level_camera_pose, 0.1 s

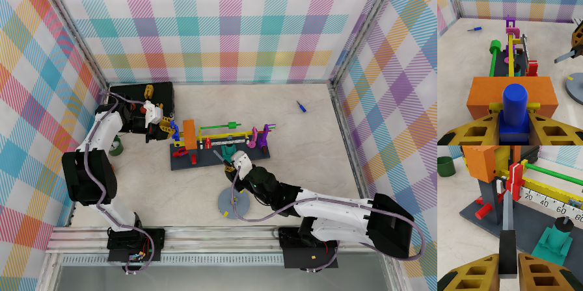R 30 801 375, -62 38 69, 74 -1 67, 12. L -173 743 499, 93 34 12, 13 0 -99, 20. Camera 960, -1 87 50, 100 1 0
R508700344438538569574499567012 L457686375593534512513500401020

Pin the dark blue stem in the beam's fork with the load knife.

R508700344438538569574499567000 L457687375593534512513500401000
